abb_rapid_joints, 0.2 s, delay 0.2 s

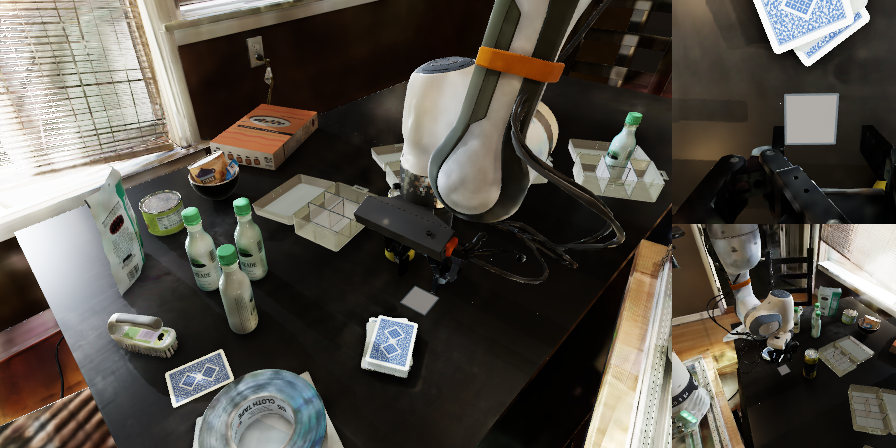R joints 5 21 -1 -154 4 174 94, 394 23 55, 0 0 -100, 100 -5 0, 59. Camera 195 495 546, 49 -63 -60, -80 -60 -3
MoveAbsJ [4.9,20.8,-0.7,-153.8,4.1,174.4,94.3], vmax, fine, tool0;
g_MoveTo 58.9;

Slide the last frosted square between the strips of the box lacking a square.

MoveAbsJ [3.7,25.4,0.1,-153.0,4.0,178.1,92.9], vmax, fine, tool0;
g_MoveTo 59.0;
